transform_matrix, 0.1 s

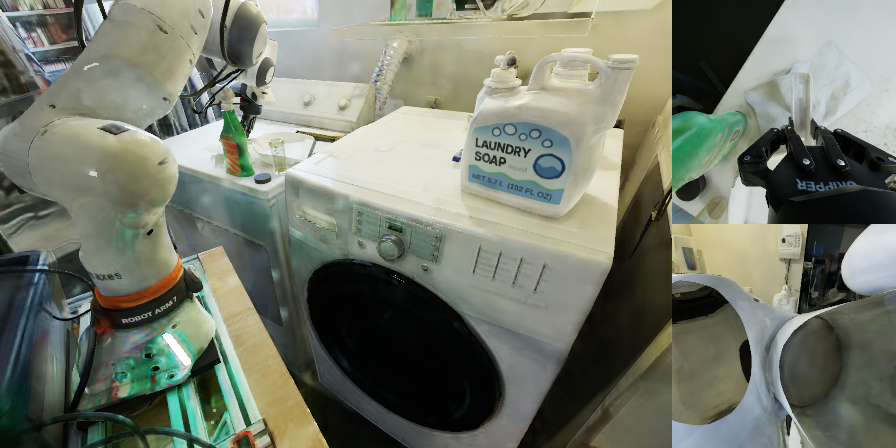R 348 665 50, -35 25 -91, 59 81 -1, 31. Camera 86 -484 429, 39 73 -56, 86 -51 -7
matrix: -0.728 0.592 -0.345 0.348 0.538 0.806 0.248 0.665 0.425 -0.005 -0.905 0.050; gripper: 0.031

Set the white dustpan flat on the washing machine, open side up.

matrix: -0.728 0.591 -0.347 0.348 0.538 0.806 0.247 0.664 0.425 -0.007 -0.905 0.072; gripper: 0.000
